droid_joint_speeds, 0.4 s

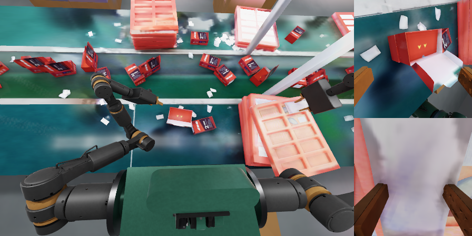R joints 39 23 130 89 103 -71 -87, 383 -671 210, 0 0 -100, -98 -19 0, 45. L joints -128 -126 106 -123 -22 142 -35, 392 123 219, 1 -64 -77, -27 -74 61, 72. Camera 108 45 857, 30 -5 -95, -2 -100 5

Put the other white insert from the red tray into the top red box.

[0.02, 0.02, 0.02, -0.03, 0.02, -0.05, 0.00, 1.00, 0.00, 0.00, 0.00, 0.00, 0.00, 0.00, 0.00, 0.00]
